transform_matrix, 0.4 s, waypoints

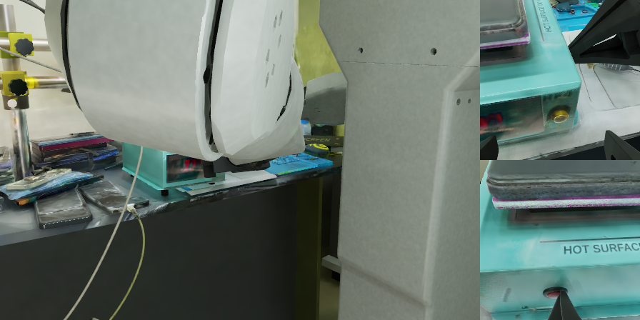R 427 81 53, 7 91 -42, 100 -7 0, 0. L 332 126 63, 89 -19 -42, -21 -98 0, 71. Camera -350 567 273, 79 -56 -25, -58 -82 0
right matrix: 0.031 0.997 0.067 0.427 0.417 -0.073 0.906 0.081 0.908 0.000 -0.418 0.053; gripper: 0.000
left matrix: 0.412 -0.213 0.886 0.332 -0.092 -0.977 -0.192 0.126 0.906 -0.003 -0.422 0.063; gripper: 0.071

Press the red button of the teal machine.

right matrix: 0.034 0.997 0.074 0.425 0.422 -0.081 0.903 0.072 0.906 0.000 -0.423 0.053
left matrix: 0.414 -0.215 0.884 0.331 -0.096 -0.977 -0.192 0.127 0.905 -0.005 -0.425 0.062; gripper: 0.072
